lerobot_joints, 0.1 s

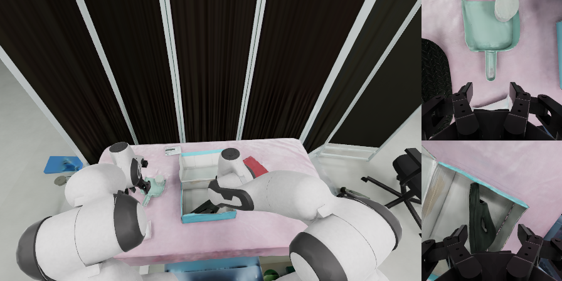R joints 15 -5 12 -146 2 141 38, 403 -50 171, 0 1 -100, -85 -52 0, 75. L joints 8 0 7 -142 0 140 -20, 447 372 158, -4 -1 -100, -18 -98 1, 56. Camera -57 38 1090, 66 -2 -75, -3 -100 0
{"right_j1.pos": 14.8, "right_j2.pos": -4.8, "right_j3.pos": 11.8, "right_j4.pos": -145.9, "right_j5.pos": 1.8, "right_j6.pos": 141.4, "right_j7.pos": 38.5, "right_grip.pos": 88, "left_j1.pos": 8.2, "left_j2.pos": 0.5, "left_j3.pos": 7.0, "left_j4.pos": -141.7, "left_j5.pos": 0.4, "left_j6.pos": 139.6, "left_j7.pos": -19.7, "left_grip.pos": 65}

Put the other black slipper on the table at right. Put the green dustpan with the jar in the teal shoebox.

{"right_j1.pos": 15.2, "right_j2.pos": 0.8, "right_j3.pos": 12.5, "right_j4.pos": -142.2, "right_j5.pos": -0.3, "right_j6.pos": 142.5, "right_j7.pos": 39.3, "right_grip.pos": 88, "left_j1.pos": 7.5, "left_j2.pos": 6.1, "left_j3.pos": 6.7, "left_j4.pos": -139.7, "left_j5.pos": 3.4, "left_j6.pos": 143.1, "left_j7.pos": -24.3, "left_grip.pos": 65}
